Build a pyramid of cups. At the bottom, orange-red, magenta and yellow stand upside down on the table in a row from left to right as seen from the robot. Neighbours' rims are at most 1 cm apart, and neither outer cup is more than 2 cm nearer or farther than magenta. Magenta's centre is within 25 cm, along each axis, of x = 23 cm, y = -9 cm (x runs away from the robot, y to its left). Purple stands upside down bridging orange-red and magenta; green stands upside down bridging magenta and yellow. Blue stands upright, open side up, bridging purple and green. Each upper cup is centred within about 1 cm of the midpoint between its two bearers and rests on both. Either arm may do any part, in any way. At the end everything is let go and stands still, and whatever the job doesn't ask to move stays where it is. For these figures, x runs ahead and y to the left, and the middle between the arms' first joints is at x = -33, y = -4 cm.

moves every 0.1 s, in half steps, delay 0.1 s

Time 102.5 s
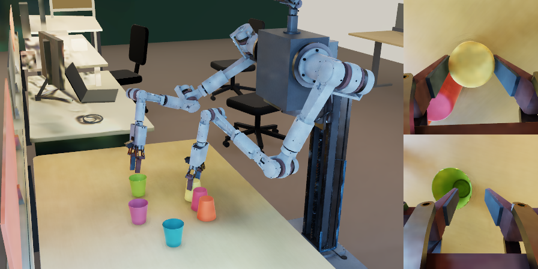C520 R431712722489597478444512582039e492661804 L494722703483598508543500590060e568672643

R498528493501500498491 L502506501
R499520496500500500466e512510490 L500502500500500500519
R501512498500500500471e512510491 L500500500500500500519
R501504496498500499484 L500500500500500500515e507504509
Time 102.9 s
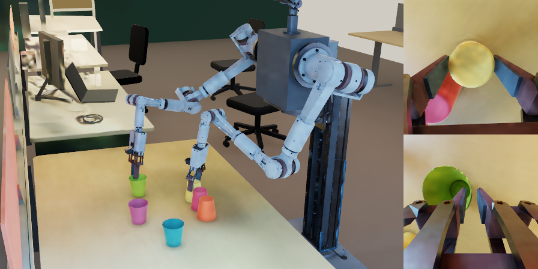C520 R431718721490597479444512582009e493662803 L494722704484598508543500590068e570673644

Le507504509
hold
hold
hold
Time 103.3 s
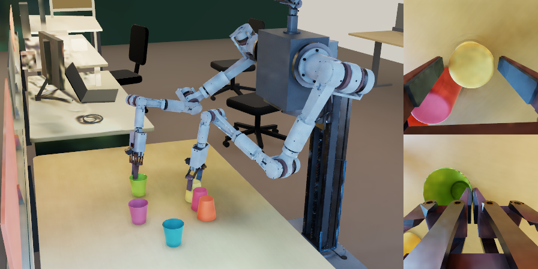C520 R431718721490597479444512582003e494662802 L494722704484598508543500590077e570673645

R500488500 L500482500
R500478500 L500464500
R505452498495502496497 L496424501506500502500
R511432493489506494497 L493392495510500502500
R523422485476512485497 L484382486526502503500
